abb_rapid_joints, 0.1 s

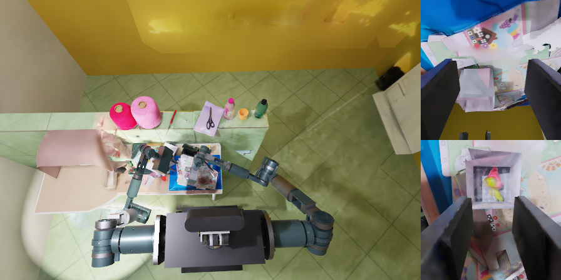R joints -46 107 27 -66 35 90 -10, 347 105 105, 4 18 -98, 97 -24 0, 27. L joints -99 -88 112 -106 -35 107 -109, 401 223 86, -12 -46 -88, 97 -25 0, 45. Camera 23 12 1379, 39 -2 -92, -4 -100 0
T_ROB_R: MoveAbsJ [-45.6,106.9,26.7,-66.1,34.8,89.7,-9.9], vmax, fine, tool0;
T_ROB_R: g_MoveTo 26.9;
T_ROB_L: MoveAbsJ [-99.0,-88.5,111.6,-105.9,-34.9,106.6,-108.8], vmax, fine, tool0;
T_ROB_L: g_MoveTo 44.6;

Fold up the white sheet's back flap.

T_ROB_R: MoveAbsJ [-45.2,105.6,27.0,-69.0,35.5,91.5,-9.1], vmax, fine, tool0;
T_ROB_R: g_MoveTo 25.9;
T_ROB_L: g_MoveTo 45.0;
